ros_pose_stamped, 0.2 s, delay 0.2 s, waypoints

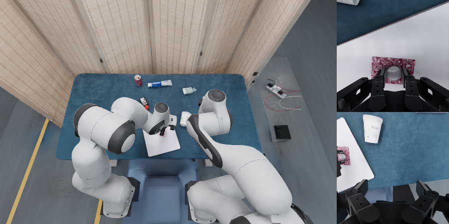R 337 -204 257, 0 0 -100, -11 -99 0, 85. L 381 18 29, -2 -1 -100, -100 3 2, 28. Camera -42 -28 1174, 44 1 -90, 6 -100 2
right_pose: {position: {x: 0.3365, y: -0.2043, z: 0.2567}, orientation: {x: -0.998, y: 0.055, z: -0.001, w: 0.000}}
right_gripper: {position: 0.0847}
left_pose: {position: {x: 0.3812, y: 0.0180, z: 0.0290}, orientation: {x: 0.698, y: -0.716, z: -0.002, w: 0.009}}
left_gripper: {position: 0.0277}

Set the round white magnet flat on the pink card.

right_pose: {position: {x: 0.3362, y: -0.2045, z: 0.2571}, orientation: {x: -0.998, y: 0.055, z: -0.001, w: -0.001}}
right_gripper: {position: 0.0848}
left_pose: {position: {x: 0.3838, y: 0.0196, z: 0.0277}, orientation: {x: 0.702, y: -0.712, z: -0.001, w: 0.001}}
left_gripper: {position: 0.0004}
